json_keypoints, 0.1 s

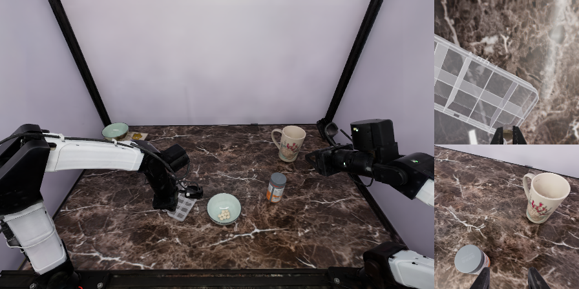R 278 -291 218, 76 31 -57, 37 -93 -1, 37. L 217 152 46, 1 -12 -99, -100 -9 0, 11. Camera -176 -1 655, 76 0 -65, 0 -100 -1
{"right": {"points": [186.1, -328.0, 286.1, 267.2, -264.6, 218.1, 288.3, -318.0, 217.6]}, "left": {"points": [215.8, 166.6, 165.4, 202.1, 150.8, 46.3, 232.5, 153.5, 46.4]}}

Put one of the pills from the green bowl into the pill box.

{"right": {"points": [186.0, -327.9, 285.9, 267.5, -265.1, 218.0, 288.0, -317.4, 217.5]}, "left": {"points": [216.7, 170.9, 163.5, 204.6, 156.2, 44.4, 229.7, 158.4, 44.2]}}
